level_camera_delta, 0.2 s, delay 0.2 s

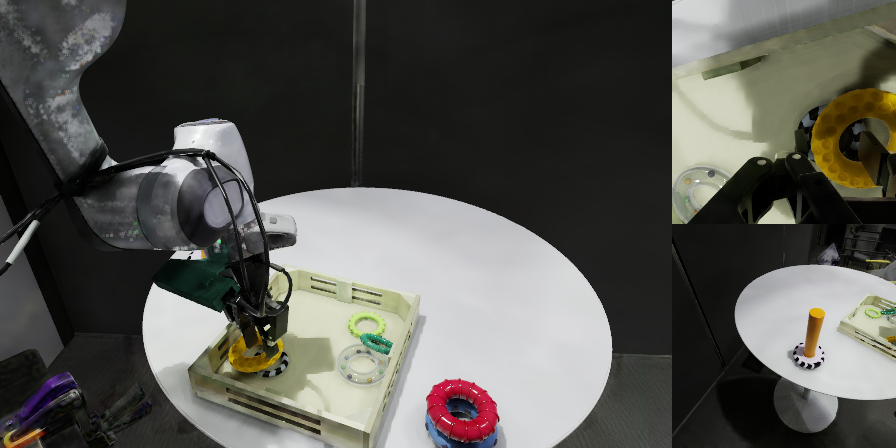R -117 492 506, 14 99 -9, -78 16 61, 43. Camera 548, 0 48 88, 100 0 0

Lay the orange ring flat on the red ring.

R507522505501500501501
